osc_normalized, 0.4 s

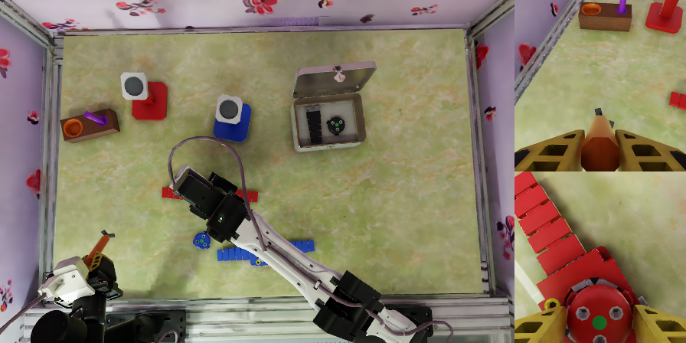R 333 144 44, 21 31 -93, 83 -56 0, 42. L 198 365 169, 78 24 -58, 30 -96 0, 18. Camera 307 20 862, 9 0 -100, -2 -100 0

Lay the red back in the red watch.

[0.002, -0.003, -0.020, -0.008, -0.002, -0.002, 0.43, 0.000, 0.000, 0.000, 0.000, 0.000, 0.000, 0.93]
